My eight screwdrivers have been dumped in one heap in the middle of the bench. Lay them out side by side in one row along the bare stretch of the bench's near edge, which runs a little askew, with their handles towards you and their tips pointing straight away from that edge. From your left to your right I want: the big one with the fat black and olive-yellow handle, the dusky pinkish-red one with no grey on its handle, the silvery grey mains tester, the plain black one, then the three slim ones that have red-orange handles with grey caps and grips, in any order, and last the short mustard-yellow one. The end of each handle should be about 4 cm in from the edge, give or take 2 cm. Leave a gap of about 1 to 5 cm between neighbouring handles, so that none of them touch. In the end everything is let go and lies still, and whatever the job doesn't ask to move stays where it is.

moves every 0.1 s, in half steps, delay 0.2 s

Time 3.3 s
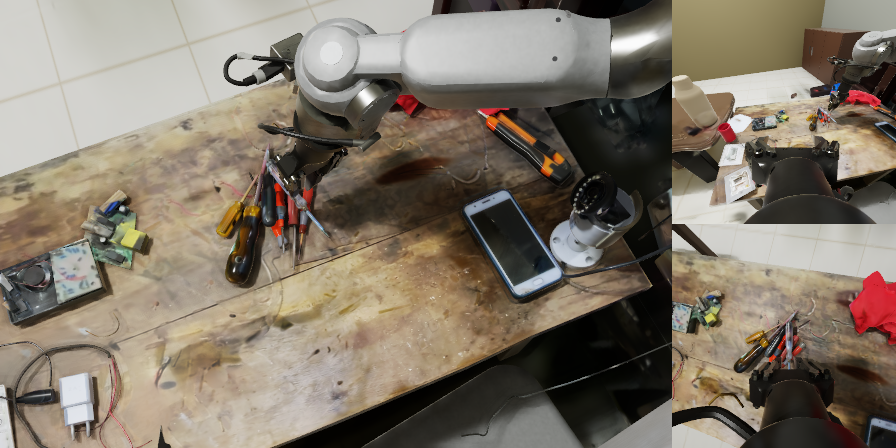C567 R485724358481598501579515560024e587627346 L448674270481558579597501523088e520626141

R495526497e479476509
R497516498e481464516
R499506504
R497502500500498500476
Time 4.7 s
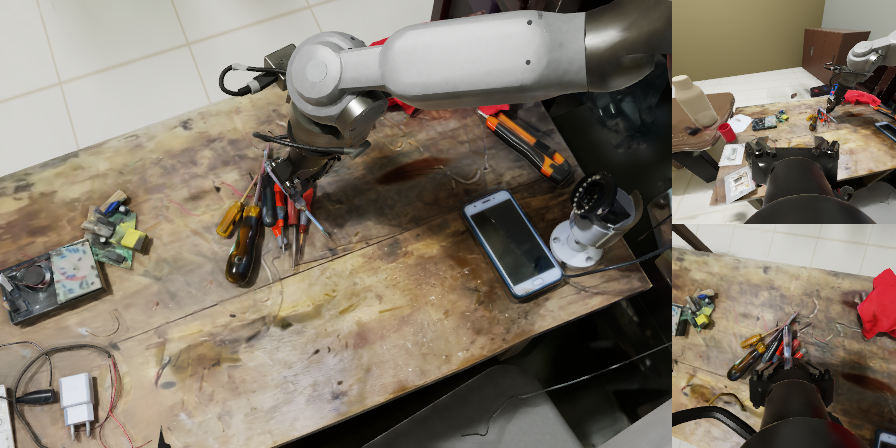C567 R484730359481598500579515560013e582623348 L448674270481558579597501523088e520626141

R503448500
R501458498
R499466502e501464513
R500482500e496470509
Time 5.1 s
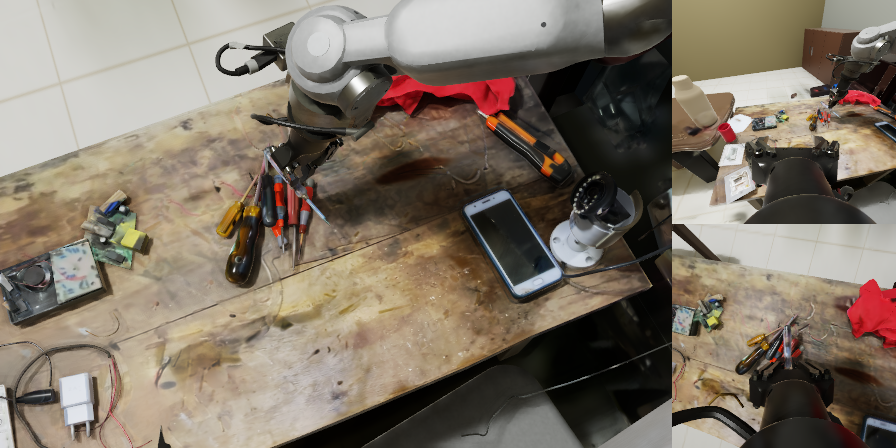C567 R485720359482598501578514560013e583614351 L448674270481558579597501523088e520626141

R502492504
hold
hold
hold
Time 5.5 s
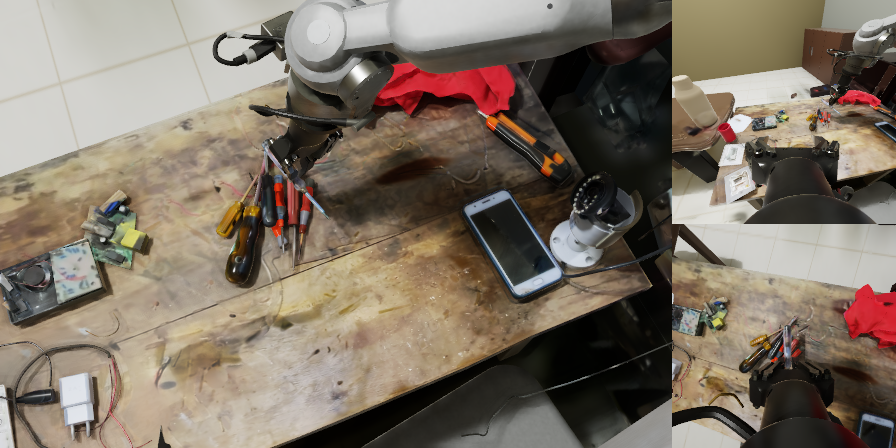C567 R485716360481598501578514561013e583610353 L448674270481558579597501523088e520626141

hold
R500502493502492501490
R501502488505482503490
R503502475513462506490
R504502463519446508490e509462511 Le482478487
R505504447523434506490e501452513 Le477472484
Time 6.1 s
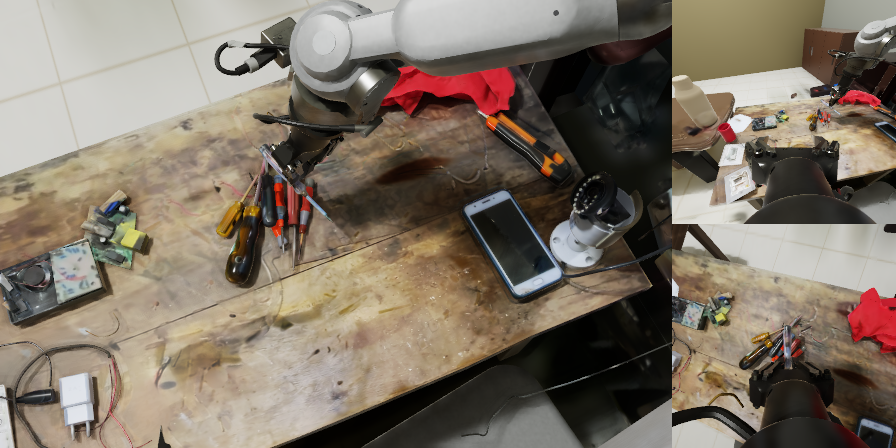C567 R484717358479598502571514569013e584609353 L448674270481558579597501523088e520626141

R506502450527428504490 L504504498
R509506445525428503490
R509506445526428501490
R509506445527428497490e463444503 Le476472486
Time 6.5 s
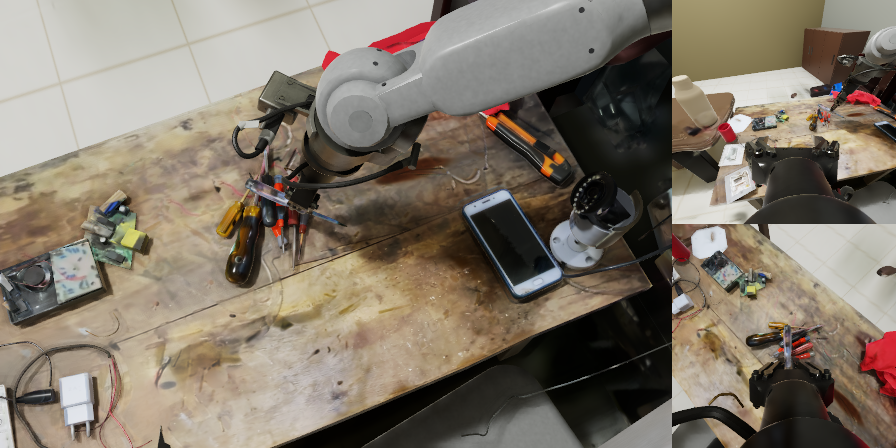C567 R485718349471596507530502595013e585602355 L448674270481558579597501523088e517623140

R505504445525428496490e444434500 Le473468483
R504500449525428493490 L504504498
R509504453524430490490
R504504449521428488490 L500506514497502500460
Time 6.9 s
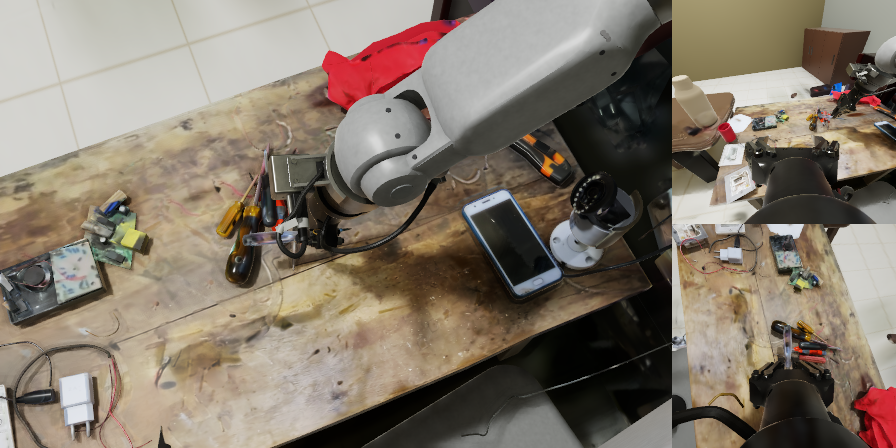C567 R486719338468594509477483596013e577592355 L448674270481559579597501523088e514621138

R506506450519428484490e413436468 L500514527492506501460e425490496
R503504453517426483490e414440462 L505528559482514502460e354506512
R504502456515426482490 L510546583473520503466
R503504458509428480490 L512550609473528503478
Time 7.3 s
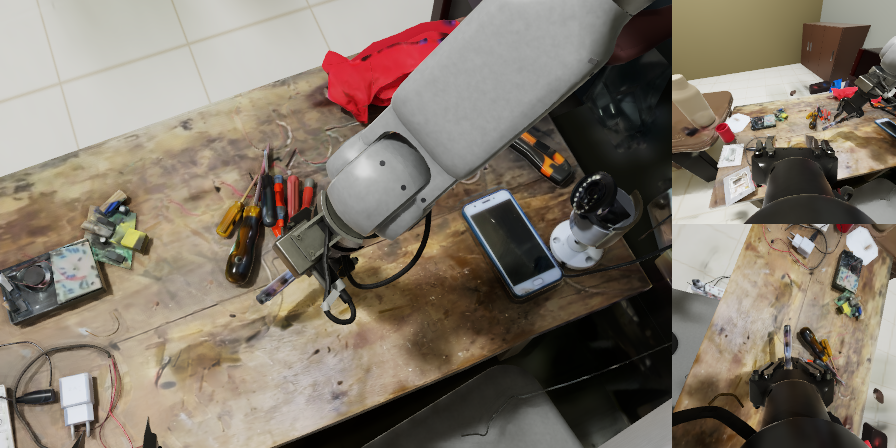C567 R488720327473596507430476567013e563581351 L448677274483563576598502520053e502620140

R500502458507426480490e458496476 L511558616470530501490e182398635
R499508463504426481490e493538500 L506570607463534503500e222392683
R499516453498428479490 L497574601463534503500
R497526456494434481490 L494580616463536501500e338422743
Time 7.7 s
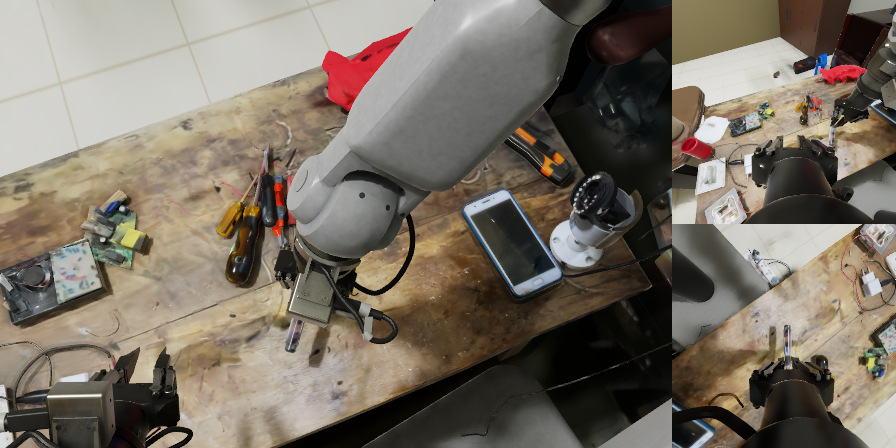C567 R490721317486599501402487516014e550577344 L452687295496576564600504501026e455616158

R493534458492438484490e503596500 L479594630456540503500e352404790
R494542474492460490490e508594499 L462610647449548506500e368380840
R493544483492480494490 L445622662444556507500e398382878
R497536498497490498490 L419624668442560513500e432378892
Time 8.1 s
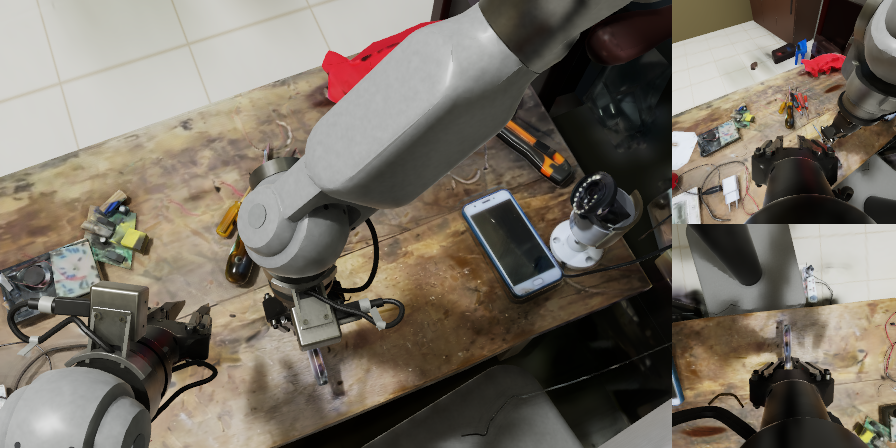C567 R491727308502600494405500468014e550591344 L462696311512582557599495485026e435613184

R494530501e516554499 L389614669445560520500e475376893
R494520498e525552503 L364580641457548526500e505376826
R498514496 L354540610473530528500e527396737
R496504499499502502514 L386504564491508520500e522442604
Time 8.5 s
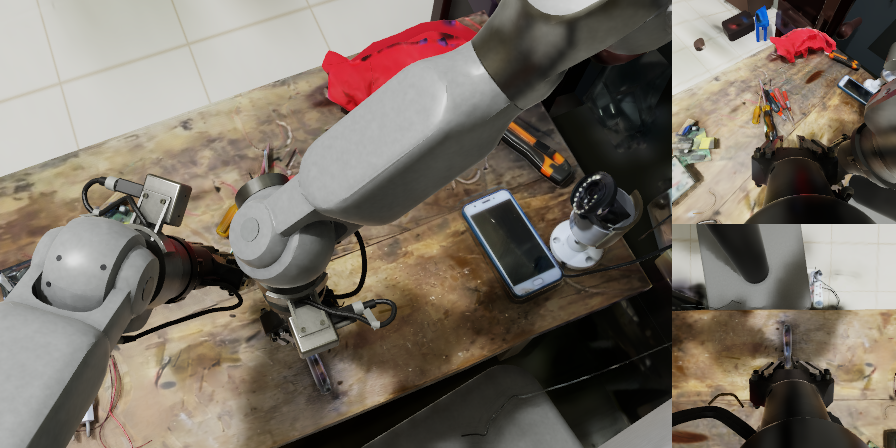C567 R490734308505600492408501461014e552603343 L470716331534589531589480459026e427610225

R496500502500500500512e507510500 L450508509497498508500
R496500502500500500509e506510502 L487512491
L496508495
L495506497
